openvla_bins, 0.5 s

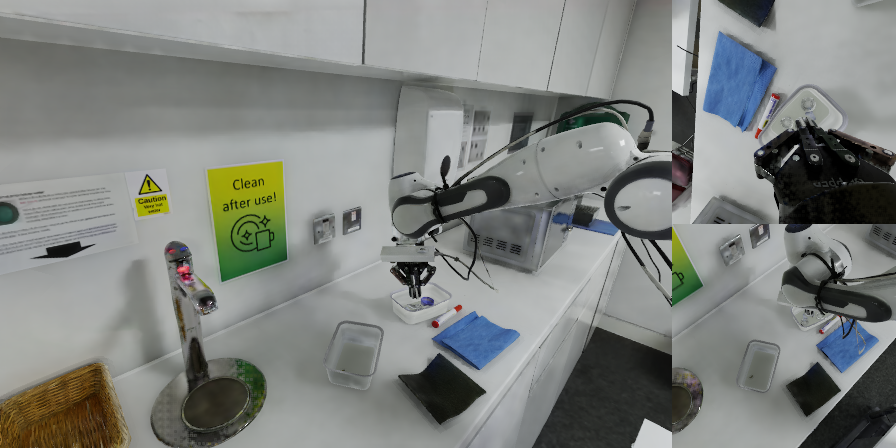R 225 199 921, 17 95 27, -91 4 42, 8. Camera 555, 1 -94 -33

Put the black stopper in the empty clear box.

128 141 132 128 129 129 1
